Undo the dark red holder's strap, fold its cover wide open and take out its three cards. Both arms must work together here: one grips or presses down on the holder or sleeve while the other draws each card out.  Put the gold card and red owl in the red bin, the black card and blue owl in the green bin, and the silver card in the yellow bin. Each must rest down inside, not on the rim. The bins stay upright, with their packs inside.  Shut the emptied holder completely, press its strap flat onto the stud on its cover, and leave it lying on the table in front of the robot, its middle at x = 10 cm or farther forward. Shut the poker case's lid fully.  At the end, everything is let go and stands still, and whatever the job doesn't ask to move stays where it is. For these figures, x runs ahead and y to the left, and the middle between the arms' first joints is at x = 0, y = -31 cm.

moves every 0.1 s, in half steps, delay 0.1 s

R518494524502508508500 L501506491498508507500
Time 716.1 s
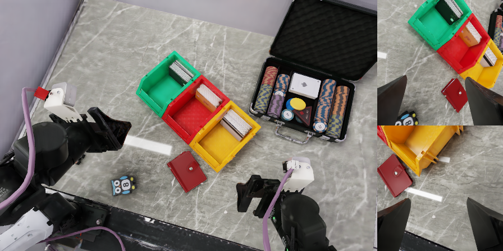C574 R543661255484567573597526497085 L458642291536551578588453490085

R534486548506516513500 L500514481496518516500
R545480566510522518500 L501518477496524520500
R542468581515522521500 L502520472495530525500
R536452589522520525500 L503518470496532526500
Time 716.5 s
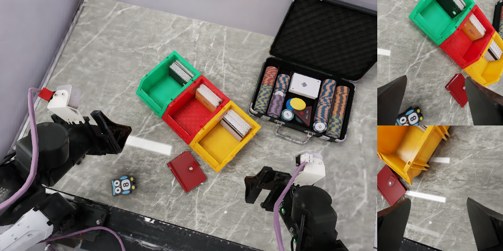C574 R550663259489568572595529486085 L458645289538555574589457487085

R533440592526518523500 L503516470498534526500
R536426602531520526500 L503512470498534526500
R535418608533522525500 L505508469499536525500
R536422604533522525500 L506504471499534523500
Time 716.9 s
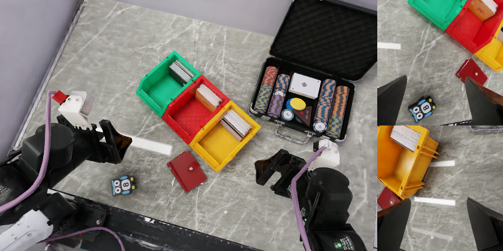C574 R557663269493567574589538475085 L457650285540563567591468476085

R539422605533524525495 L506502471499536523500
R542422604533526525495 L506498473499536523500
R544422604532526524500 L507496475501534523500
R547420605532526524500 L506498473501536523500
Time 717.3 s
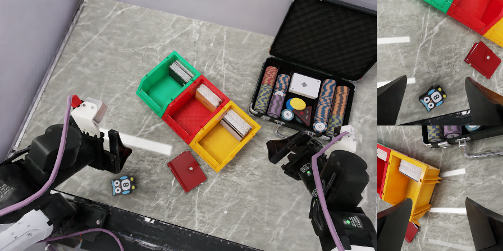C574 R564660280496562578581548466080 L457653280541570558590478463085

R549420604532526524500 L504500474501536523500
R548420602530526522500 L504500474500534521500
R550422602530526522500 L504500474500534521500
R552422601530528522500 L506500473500536519500
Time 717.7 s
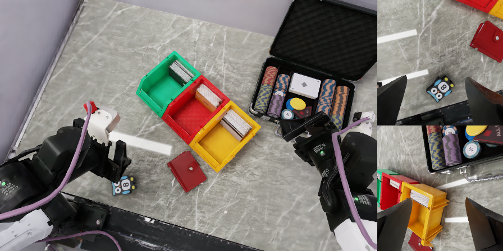C574 R571657292501557582570558458080 L457656276541576550586487450085

R553424597530528522500 L505498475500536519500
R557424597532528522500 L505498475499538517500
R560422599534526523500 L506498473498540515500
R559422597534526523500 L506498473498538513500
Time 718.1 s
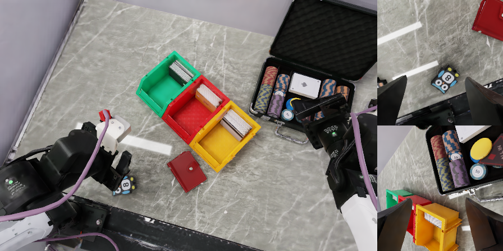C574 R577654303506553585557567454080 L457659271540582541578494438085

R561422596536524522500 L506500473498540513500
R561420596536524522500 L506502473498542513500
R560420594536524522500 L506502473497540511500
R561418596536524522494 L508502470497540511500
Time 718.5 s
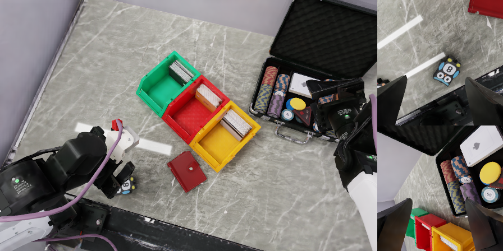C574 R585651315511547587543577453080 L457662267540586532567497426085

R560418594536526522494 L508504470496542514500
R559420591534524521500 L506506471496540514500
R563420589534526521500 L504508472494540514500
R569422590534528521500 L503506470495540512500
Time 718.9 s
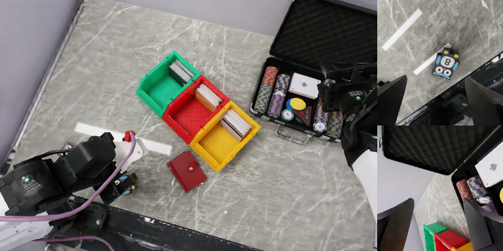C574 R592647327514541590529585456075 L457665263538590523553499415085

R570424585534528521500 L503506470495540512500
R572426585534530521500 L505516469495540512500
R571426583532530522500 L503524470494540514500
R568424579531528520500 L501530470494538514500
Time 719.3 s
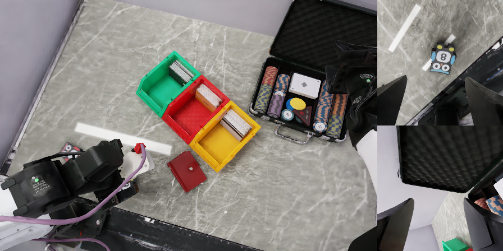C574 R600644339520536591514591461075 L457667259536592515538500407085

R556430558527522515500 L497526476495528510500
R550438545524520511500 L497528482495520506500
R545444538522520510500 L499528490496512501500
R546442540521518508500 L504528493498510501500
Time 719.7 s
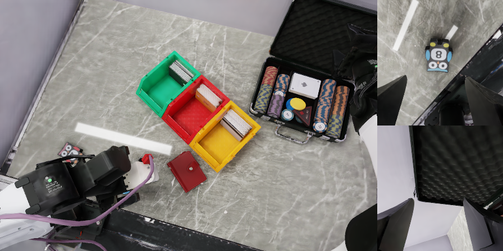C574 R605641347525531592503594467075 L456671257531595509527500404085

R543446537519516507500 L507526496499508498500
R539448530517514507500 L510520497499506498500
R535452525514514506500 L510516499499506498500
R534456521514514504500 L508514500499506498500
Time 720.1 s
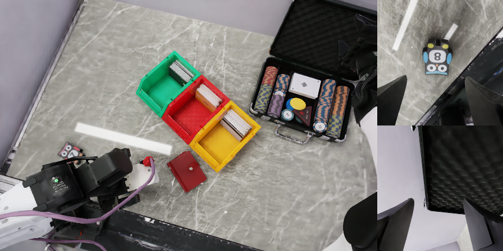C574 R608638352528528592498596471075 L456675256531595508526499403085

R534460521512514505500 L508514498499506498500
R532462522512512505500 L505516496499506498500
R529462520511512503500 L505514496499506498500
R525464513511510501500 L507510496499506498500
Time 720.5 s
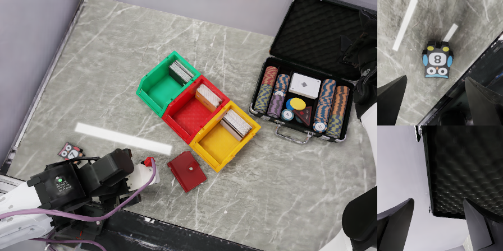C574 R611637355530527591494596473075 L456677256531595508526499403085

R523464507510508499500 L508504498499506498500
R521462506510506499500 L508502498499506498500
R519462507510506499500 L505502496
R519462507510506499500 L505502496
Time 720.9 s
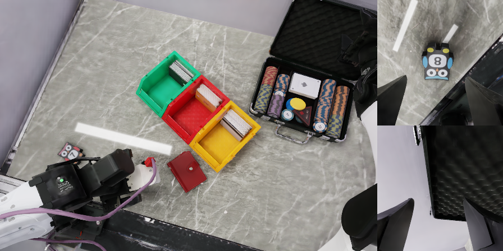C574 R611637355531527591493596474075 L456678256531595508525500403085

R518466505508506500500 L503502497
R513478502506504498500 L501502496
R506490500
hold
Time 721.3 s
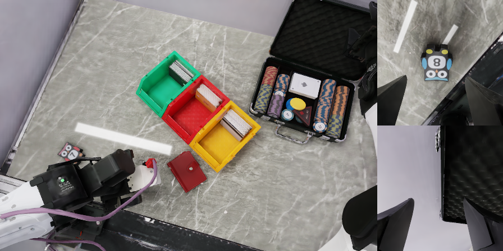C574 R614633356534524591493597477075 L457678256532595507523499403085

hold
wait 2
R500504508500500500495 L500518500
R505508515500500500495 L500536500
R507510523 L499550498500502500500
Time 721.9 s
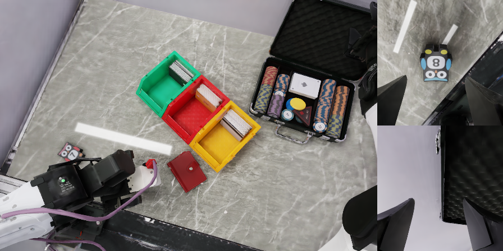C574 R614633356534524591493597478072 L456679256532595506523499403085

R508512525 L504552501
R508512525 L509550503503504495500
R507512523 L514550506503504495500
R507512523496500501500 L514532506505504494500
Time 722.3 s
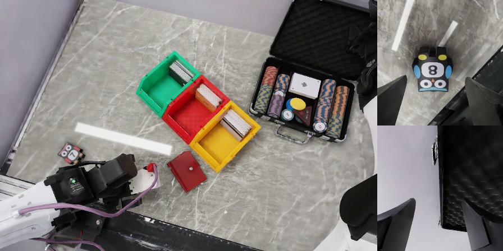C574 R616635360534522591493597479071 L455688254529595505522498402085

R506514521 L517514507505502494500
R506516521494500502495 L517500509504500493500
R506518521494500502495 L511496509503500495500
R504516513494500502500 L506498506
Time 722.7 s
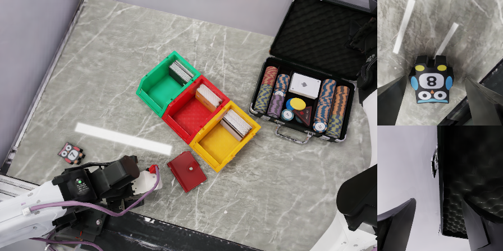C574 R617636364534522591493597479068 L456692254531595505520499402085

R500514506494500502500 L504498505
R498510501494500502500 L503498503
R498502499
R498500501496500501460 L502498501499498498460
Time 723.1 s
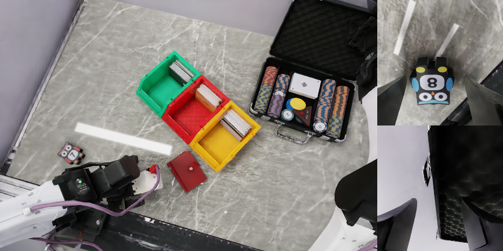C574 R618637365534524591492597477066 L456692255531595505520499402085

R496502499496500501460 L502498501501498498460
R496502499498500501460 L502498501501498498460
R496504499498500501472 L501498502500498500460
R496502501498500501476 L501498502500498500460
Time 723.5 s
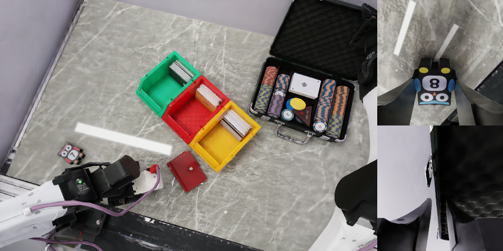C574 R618637365535525590492597477016 L456692255532595505520499402053

R498502499498500501491 L501498502500498500460
R499504498498500501496
R500504500500500500495
R500504500500500500495
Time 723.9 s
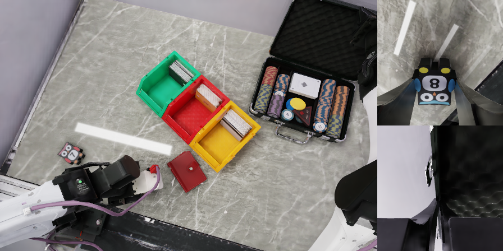C574 R618637365535525590492597477005 L456692255532595505520499402053

L501480502
L501466502
L501456502
L501462502
L495468497
L490474495
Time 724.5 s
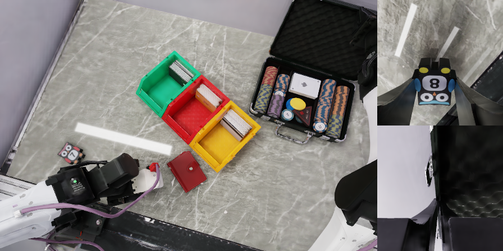C574 R618637365535525590492597477005 L458687256533594506520499402053

L493472496
L498472499
L498474499
L497474497
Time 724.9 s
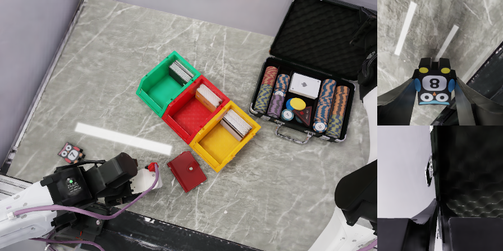C574 R618637365535525590492597477005 L457684255533594506520499402053

L498474499
L498478499
L498484499
L497490497
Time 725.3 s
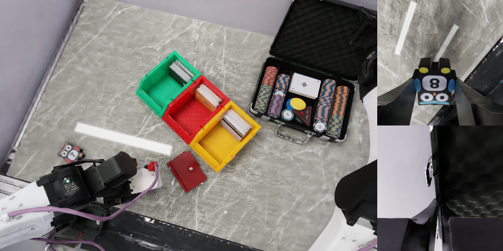C574 R618637365535525590492597477005 L457682255532595506520499402053

L498490499
L500490500
L500492500
L500494500
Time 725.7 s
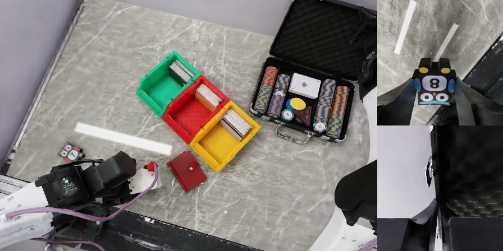C574 R618637365535525590492597477005 L457681255532595505520499402053

hold
hold
hold
hold
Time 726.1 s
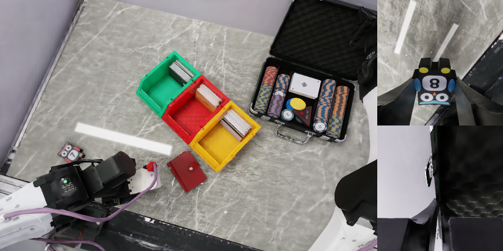C574 R618637365535525590492597477005 L456680255532595505520499402053

R493496485506500498495 L503470503
R487488471513500494495 L504440505500498500490
R483480457519500492495 L504414505499496498490
R484484463513498494495 L496436501
R481484451519498492495 L492458515495480506490
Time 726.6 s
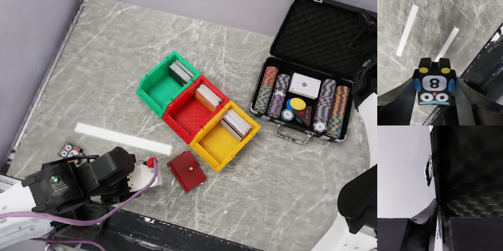C574 R617635362536515592495599486005 L459670257535593508521500402053

R475482441524498490495 L492476530490466509490
R466484425534498488495 L505484549490454507490
R466486423537498484495 L512490561493448504490
R466492423541498483496 L515500562495446504490
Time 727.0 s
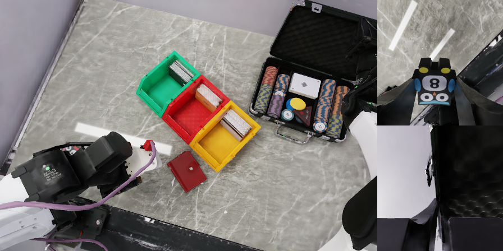C574 R613633352536499593501600501005 L460664262533594510536497407053

R468498422541498483496 L518502566497446503490
R468504422543498483496 L524500570498444501490
R468510424543498483496 L527498573499444498490
R476506451529498487496 L527496575499442498490
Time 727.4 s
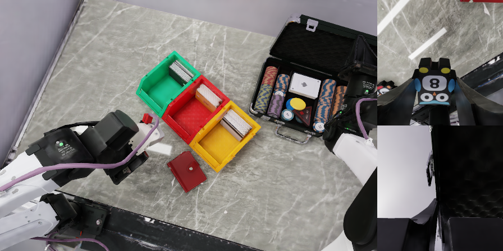C574 R608633340535475590509597523005 L462664271527595513560494420053

R486502475519498492496 L525496576499442498490
R494498495507498496496 L525498576500442500490
R497498503 L524500576500442500490
R497498505 L523500575500442500490
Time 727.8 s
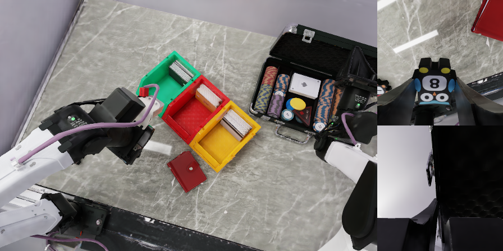C574 R607634334534465587513594533005 L466663281523596518579492440053

R497498505 L521500575500440500490
R499498504 L521500575502440499490
R499498504 L520502573502440499490
R499498504499498498536 L518504572504440499490
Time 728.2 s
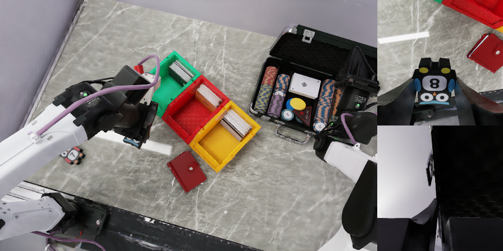C574 R606634334534464587513593533005 L470661292519596523593490464053

R499498504499498498536 L516504572504440499490
R501498510485500505532 L514504573505440496490
R502494512472500511500 L515504575507440496490
R502490514460500514500 L514504573507438496490
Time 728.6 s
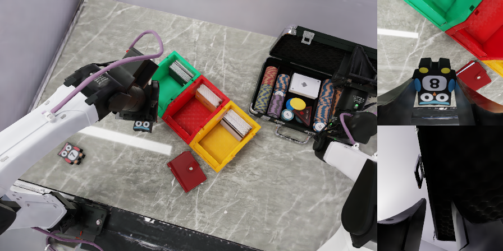C574 R607637335535468588512595529040 L474660302514595528599488490053

R505476511455500516500 L515504575507438496490
R505478509451500517500 L515504577507438496490
R505484511450500520500 L513504576506438498490
R503486510448500520506 L510506572506438498490
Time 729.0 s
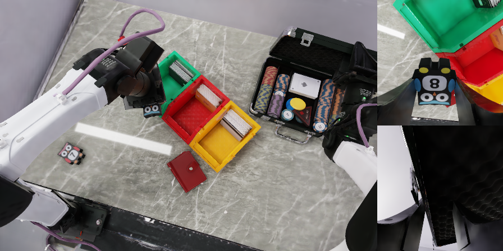C574 R608637337536490593504600509041 L478659313510594534597483518053

R502488506446500521506 L507508571504438499490
R500490500446500521507 L504512568504438499490
R499492496446500521500 L504516568502438501490
R496496493444500521500 L504538566502438501490
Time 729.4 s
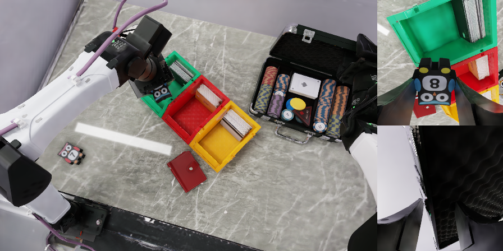C574 R609637341536516592495599485048 L482658324505593538587478543053

R495500489444498521500 L503556564502440501490
R494508487444498521500 L493584546501452504490
R496522489444500521500 L490598535502466506490
R494542487451500519500 L489574524506478505490
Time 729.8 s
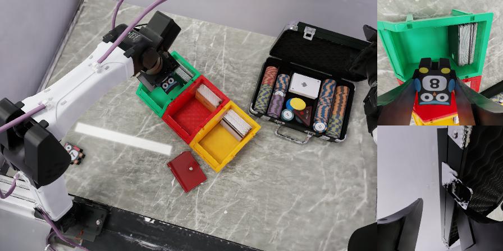C574 R609632343533538586487592464049 L485665332497593537574477563053

R492552480462500514500 L488578516504486507490
R490546474474500510500 L489578512504492507490
R492524480485500505500 L488584510504494507490
R496506487492500502500 L485574507502496508490
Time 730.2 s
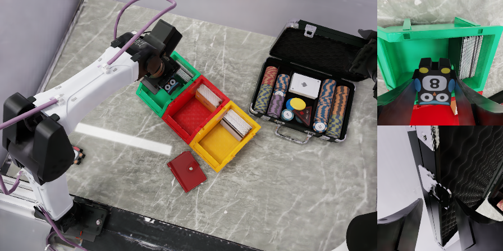C574 R609638342530554579481584450049 L485673333496593538570475568053

R495500491 L488564508502496508490
R498496494 L488554510504498507490
R499490496 L485556507503498510490
R499490498 L484558501501498510490
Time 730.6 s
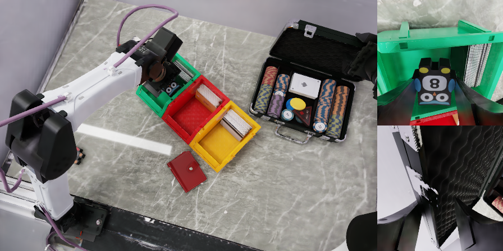C574 R609639341530556577480583447049 L485678334497592539569474568053

R499490498 L482558501499498511490
R499488498 L481554500501498510490
R502488499 L481552500501498510490
R502486499 L480552498499498511490
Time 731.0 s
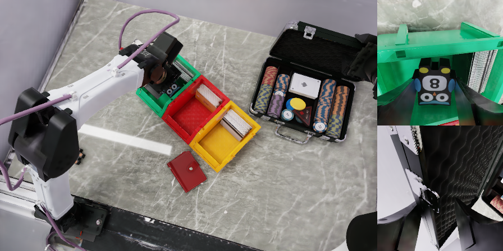C574 R608640340529557576480582446049 L485682334497592539569474568053

R501486502 L481546500499498511490
R501486502 L481540500499498511490
R501488502 L480536498499498511490
R502490499 L480534498499498511490
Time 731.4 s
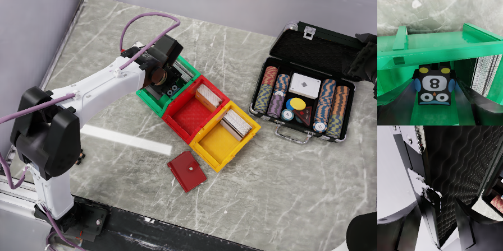C574 R608640340529557577480582446049 L486684335497592539569474568053

R500492500 L480534496499498511490
R500492500 L480534496499498511490
R500492500 L480532496499498511490
R500492500 L487520498500498508490
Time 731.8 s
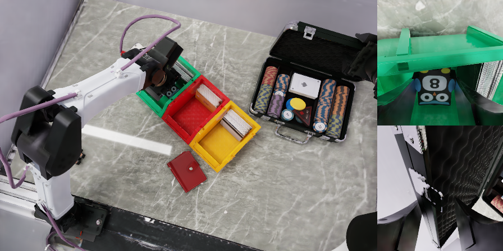C574 R608640340530557577480582446049 L484686334494592538569476568053

R502492499 L492506502
R500492500 L499498502
R502494499 L501496502
R500496500
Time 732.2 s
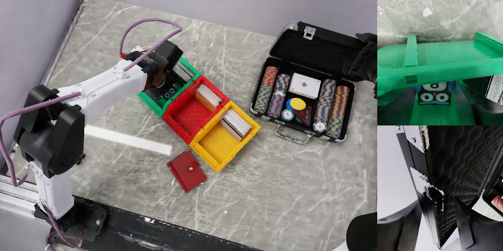C574 R608639340530557577480582447049 L483688334491592539569478569053

hold
hold
R501504502
R500504500
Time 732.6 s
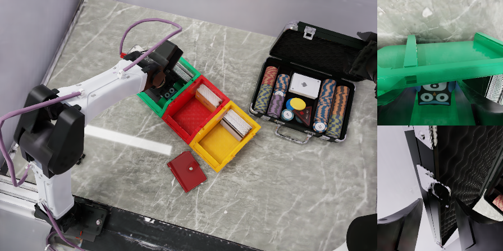C574 R608638340530556577481583448049 L483688334491592539569478568053

R500504500
R502506499
R502506499
R500506500
R500506500
R500506500
R502506499
R500506500
R500506500
R500506500
R491514478 L501498498499500498514
R482520455 L499498498499500498511
R476526434498500501496 L501498498499500498511
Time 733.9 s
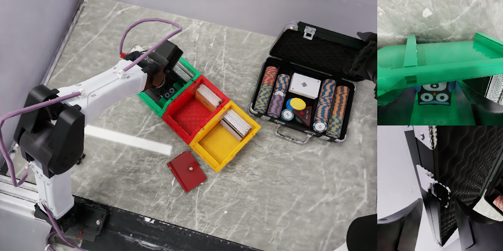C574 R608639339530556578481583448049 L483688334491592539569478568058

R474522429
R477522440502500499493 L499468498
R481520453 L499438498
R484516461 L502408499
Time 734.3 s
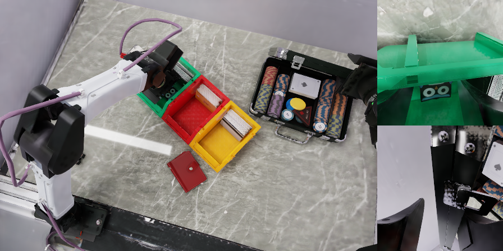C574 R604644328529558576480581445044 L482689334491592538570479569064

R488506466508500498500 L501380504
R488504466508500498500 L497366503505500494500
R488500466508500498500 L489372493
R486502469508500498494 L465404473498496501500
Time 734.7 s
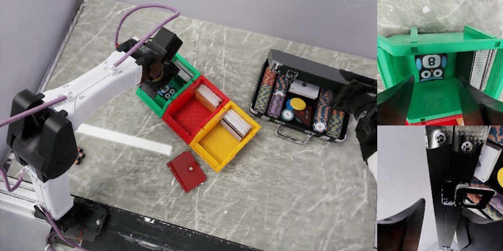C574 R601650321529560575480580444042 L482675334491592538569478569064

R486506469508500500494 L443434457495494504500
R487508471508500500500 L429456446493492504500
R489514472506500500500 L421476441493492504506
R488516474504500501500 L421490441493492504506
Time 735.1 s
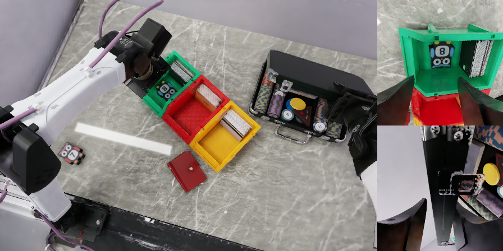C574 R599654314529560574480580443037 L475665328489593536568480571064

R489516476 L424498442495492504500
R489518476502500501500 L426498443495492504500
R489520478501500502500 L429498446497492503500
R490520480 L430498450497492503500
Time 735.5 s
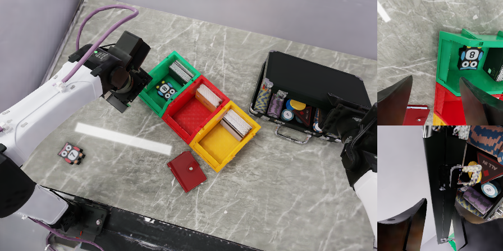C574 R597659309528563573479578441037 L462666318485594531565486575069

R490522482501500502500 L428500449497494503505
R491524484 L428500449497494505505
R495522489501500502500 L427502447495494506500
R496520493502500501506 L427502447495496506500
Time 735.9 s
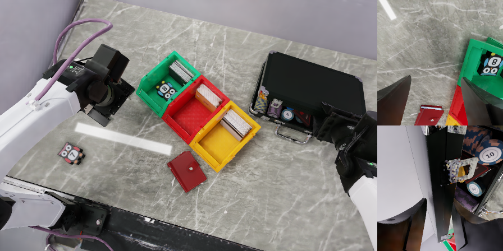C574 R595665305528566570478575438037 L451666309482594528561488579073

R497520497502500501506 L425504446494496506500
R497524497 L424506442494498506500
R497528497502500501500 L424506442492498507506
R497532497501500502500 L425508439492498507506
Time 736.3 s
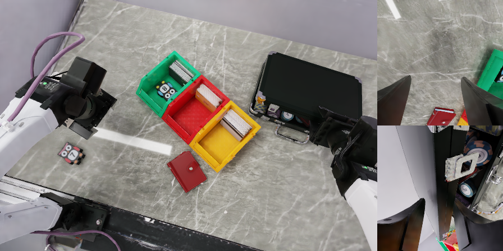C574 R594669303527567569478574437042 L439666301479594526556490582074

R496534499 L425508439490498507505
R499528502 L426510437490500507500
R499524504 L426510437488500508500
R501518504 L426510437488502508500
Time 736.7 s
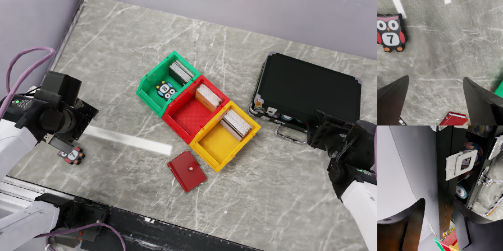C574 R594672301527567569478574437043 L427667293476594523552493585079

R498516501 L429520438488502508505
R496518493 L431532438488502508505
R493516492 L445532450487504506500
R493514490 L468546472491508505500
